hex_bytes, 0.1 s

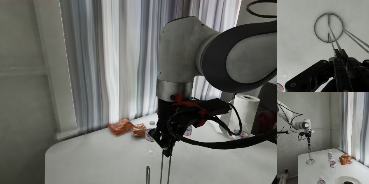R 90 282 323, 0 100 -1, -86 0 -50, 6. Camera 547, 1 30 95, 100 -2 0

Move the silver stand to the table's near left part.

800800800800800800FFF
